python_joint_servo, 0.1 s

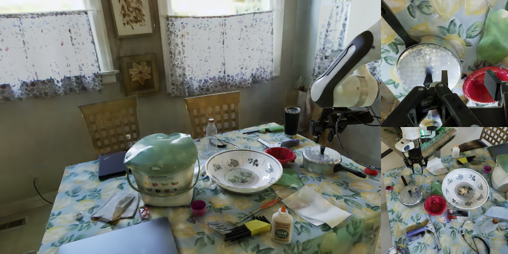R joints -23 3 -27 -138 6 157 -7, 361 -432 192, 19 -20 -96, 73 69 0, 51. Camera 160 554 629, 64 -68 -37, -75 -66 -7
arm.servo_j([-0.400, 0.051, -0.473, -2.405, 0.099, 2.749, -0.122])
arm.gripper.move(0.051)

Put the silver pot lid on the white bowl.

arm.servo_j([-0.453, 0.223, -0.452, -2.279, 0.273, 2.796, -0.237])
